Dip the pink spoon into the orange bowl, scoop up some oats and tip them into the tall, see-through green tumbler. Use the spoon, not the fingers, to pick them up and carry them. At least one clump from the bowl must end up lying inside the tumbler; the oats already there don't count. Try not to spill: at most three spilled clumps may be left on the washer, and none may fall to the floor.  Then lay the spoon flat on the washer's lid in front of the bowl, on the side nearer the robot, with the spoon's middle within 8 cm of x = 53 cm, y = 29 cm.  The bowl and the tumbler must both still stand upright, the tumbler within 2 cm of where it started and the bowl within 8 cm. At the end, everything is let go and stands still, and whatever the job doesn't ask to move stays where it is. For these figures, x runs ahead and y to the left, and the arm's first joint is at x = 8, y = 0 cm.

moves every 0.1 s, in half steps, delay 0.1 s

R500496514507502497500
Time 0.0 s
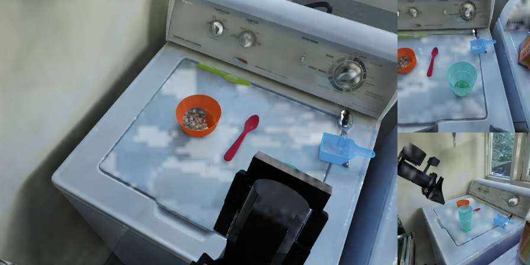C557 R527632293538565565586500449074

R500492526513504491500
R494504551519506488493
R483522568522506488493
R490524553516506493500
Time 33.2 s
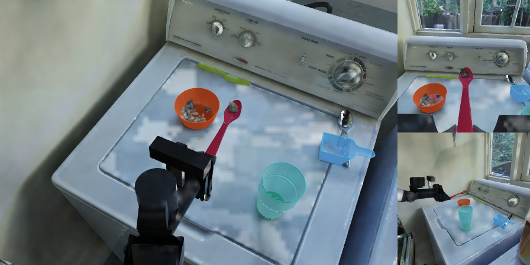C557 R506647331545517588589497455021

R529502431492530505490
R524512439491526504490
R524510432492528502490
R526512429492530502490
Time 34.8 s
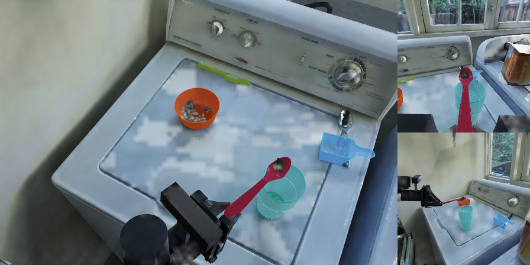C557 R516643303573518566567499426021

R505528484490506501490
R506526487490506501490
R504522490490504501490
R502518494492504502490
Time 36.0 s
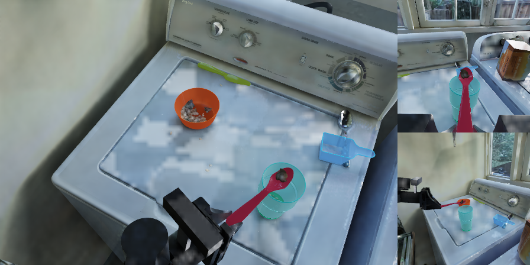C557 R516646300575521563565497424021

hold
hold
hold
hold
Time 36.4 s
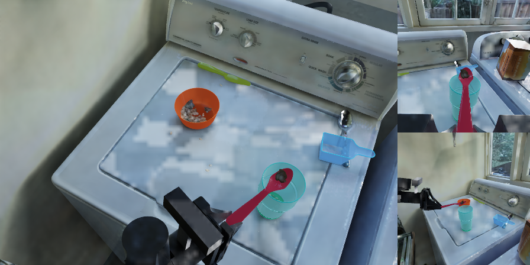C557 R516647301575521563565496424021

R501494498492500497490
R504490498485500493490
R508488498470498488490
R513478499463498484490
R512474500455498481490
R513476499450498478490
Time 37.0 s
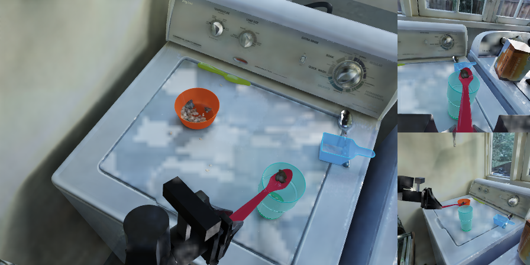C557 R517647301575527560565484426021

R514482497446496478490
R513484494444496476490
R512482496444496476490
R511480498444496476490
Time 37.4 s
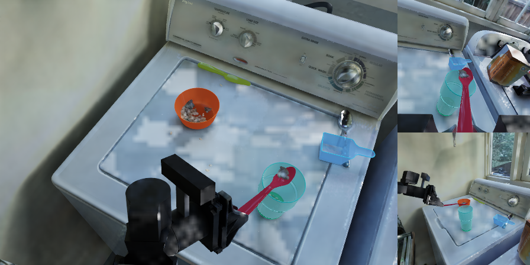C557 R519645302577534554563461433021

R509478496445494475490
R507478493446492473490
R506478490447490471490
R505476492448488470490
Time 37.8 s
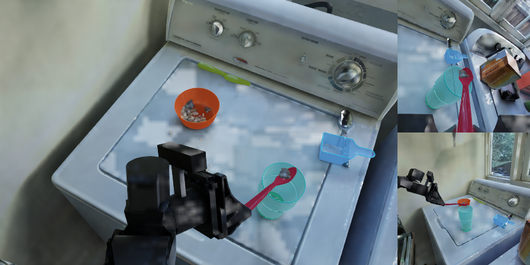C557 R520643303580538547560439448021

R505474496450488471490
R504472498450488471490
R503470499453488473490
R502472501455488474490
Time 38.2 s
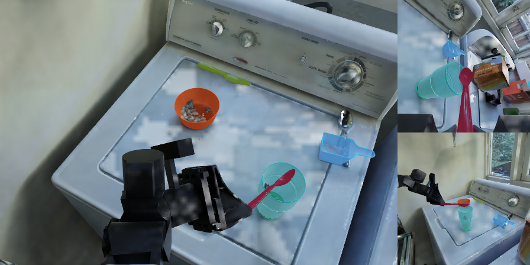C557 R521642302582539542553421469021

R502474501466492479490
R501478503475494484490
R502484501485496490490
R503490499492498495490
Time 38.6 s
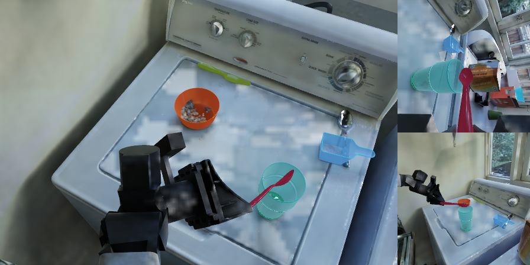C557 R521641303583539539548413484021

R502490501496500495490
R502490501
R502490501
R502490501
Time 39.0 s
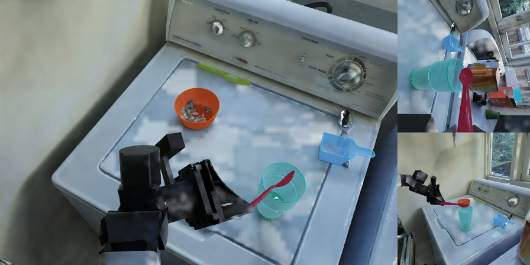C557 R521641302584539538547413486021

R499490502
R499490502
R499490502
R501492503
R501492503
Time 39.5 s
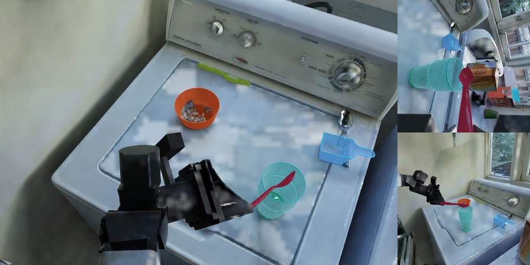C557 R521640302584538538546412487021

R499494502
R499496502
hold
hold
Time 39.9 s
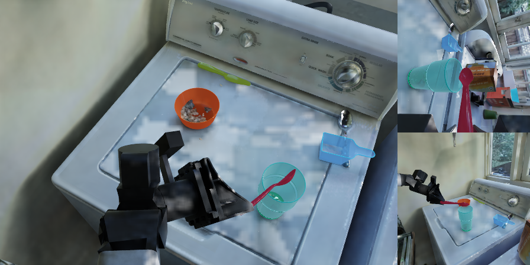C557 R521639302584538538545412487021

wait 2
R498490499504496505490
R497478498511492509490
R490466505521488516490
R483456513530484519490
R469456527542478524490
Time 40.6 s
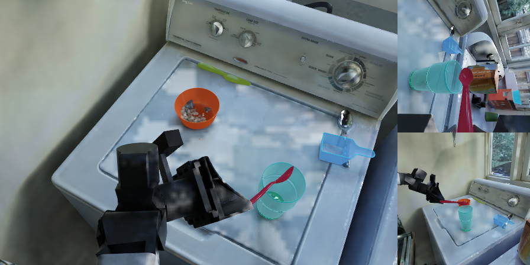C557 R520637303582539541548413486021

R456464541548474525490
R440490554550470529490
R430510562548468533490
R428538561542470534490
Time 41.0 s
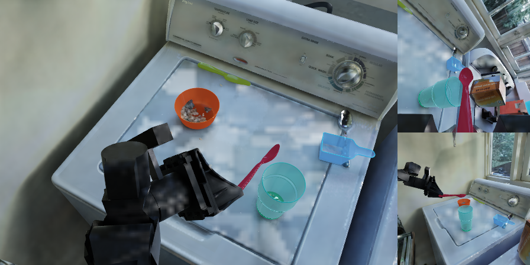C557 R515632308573537557558422476021

R428550561539472536490
R439542551532478532490
R443540549530480531490
R443544549528480530490
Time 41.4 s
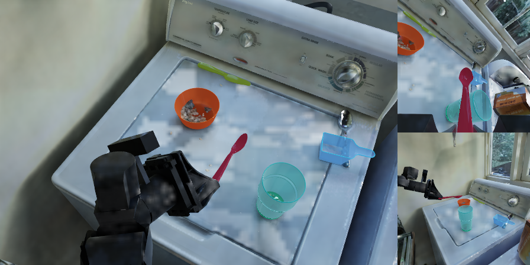C557 R506640315561538570571434474021

R439560551526478530490
R434568553525476532490
R428566554525476535490
R434552548525478532490
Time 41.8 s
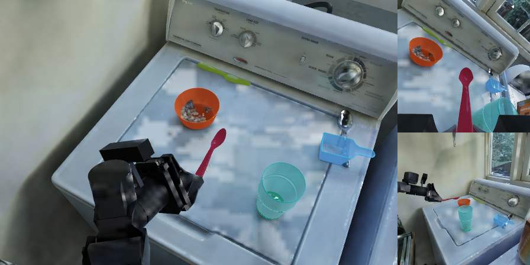C557 R498650321550538578580445476021

R431548546526478533490
R429546545529478537490
R438542539526480533490
R433544538525478535490
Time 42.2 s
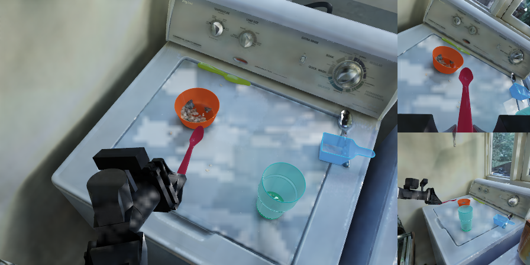C557 R489659326537537585589458479021

R429544541527476536490
R435534535525478532490
R439540537525476535490
R440540543528476539490
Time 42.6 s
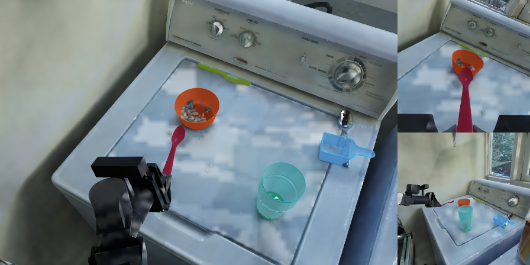C557 R481667331525534591595472485021

R454546547528480541490
R467546548528482539490
R483522534523488531490
R494512525523492524490
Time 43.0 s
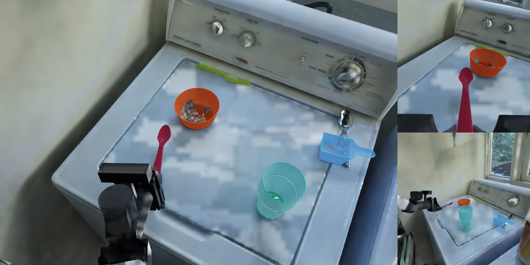C557 R475678337512531594599487491021

R495506518520494517490
R498514515516496515490
R501524506508496510490
R501522498506498509490
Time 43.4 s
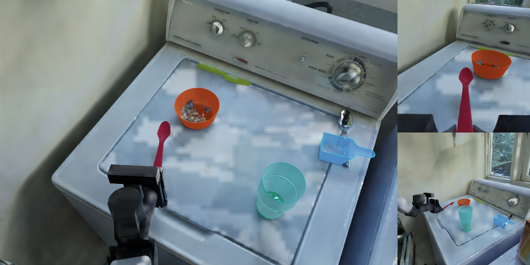C557 R475681340510525596599494492021

R502518497506498506490
R500514496506498506490
R502516494503498507490
R503516492
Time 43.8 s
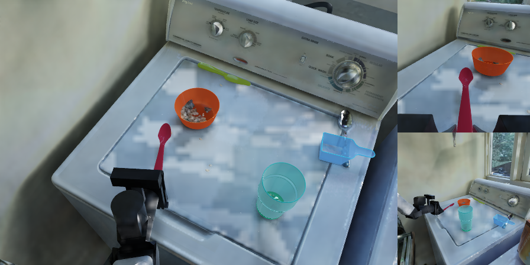C557 R475684341509525596600495492021

R501518491498498503490
R503520488494500501490
R503518488
R501518487
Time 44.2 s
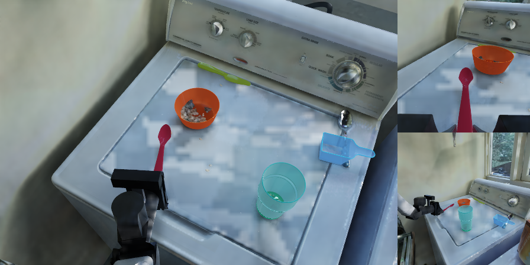C557 R475685341509525596600495492021

R500518488
R503518488
R503518488
R503518488
R500516488
R500510493
R499504497
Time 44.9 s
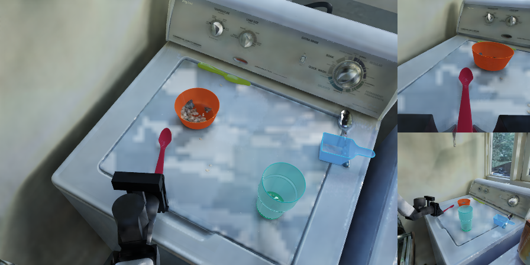C557 R475687339509526596600495492021

hold
hold
R500500500500498500515
R502500501500500500515
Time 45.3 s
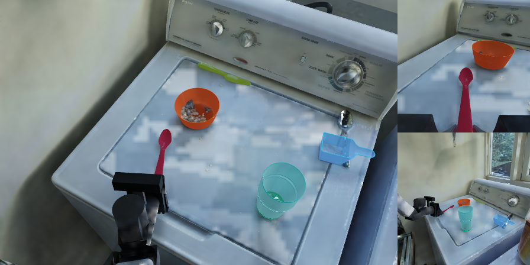C557 R475687339509527596600495492021

R502500501500500500514
hold
hold
hold
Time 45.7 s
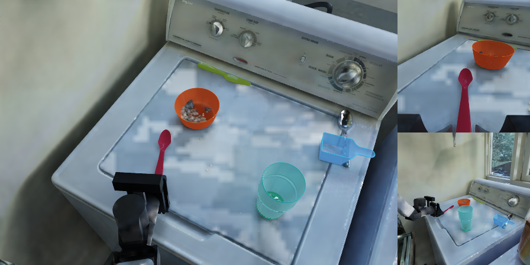C557 R475687339509527596600496492033

hold
R499484497
R500468496503500499500
R499450490500500500500
R496428488
R496418481497500501512
R493422474492500502512
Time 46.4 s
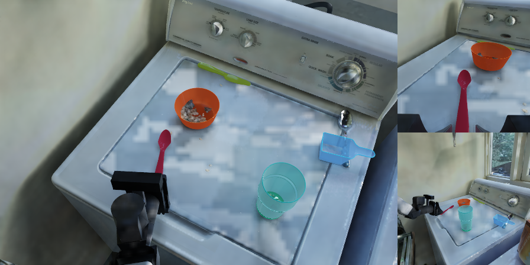C557 R475683337509528596600495492037

R490426470485498502514
R491430466482498503507
R490436460480498502514
R489440458478498501507
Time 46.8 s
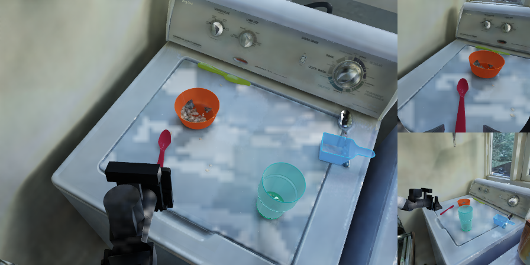C557 R476670333509532594600496492057

R487440456478498501513
R488438459480498502507
R490444468487498501508
R491452473492498502500
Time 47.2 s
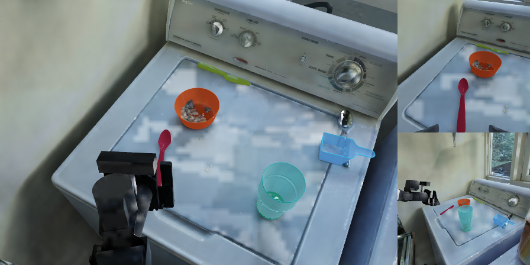C557 R475661329508540591600496492072

R493476481493498500500
R492492486493498500500
R494496491
R493496496497498501500
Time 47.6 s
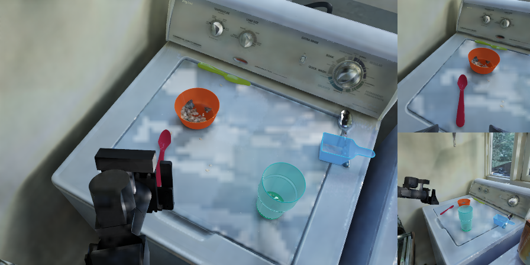C557 R475660326509545589600496492073

R494496501
R494498501
R494496501
R493496500
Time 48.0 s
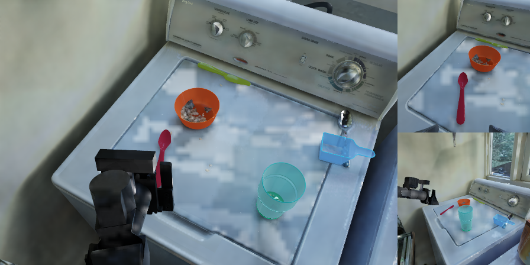C557 R475660326508546588600496493073

R494496501
R494496501
R494496501
R493496500
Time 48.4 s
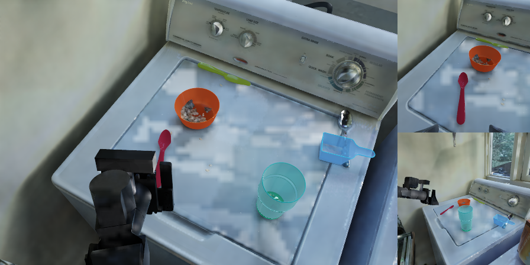C557 R475660326508546588600496493073

R494496501
R497496501
R497496501
R497496501
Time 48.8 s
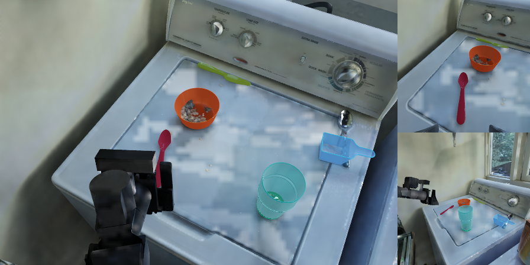C557 R475660326508546588600496493073

R497496501
R497496501
hold
hold
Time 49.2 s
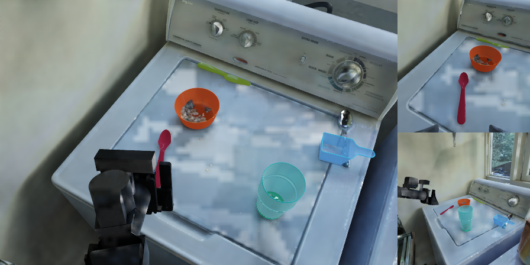C557 R474660326508546589600496493073

hold
hold
hold
hold
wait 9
done
